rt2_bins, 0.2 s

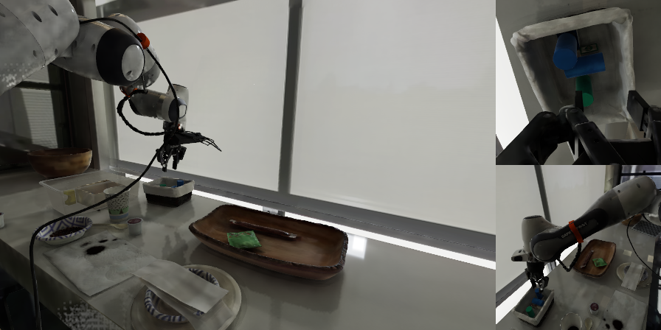R 714 329 160, 2 22 -97, -100 6 0, 48. Camera 1 -468 407, 85 49 -21, 50 -86 3

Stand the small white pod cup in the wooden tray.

0 105 135 128 127 128 128 113
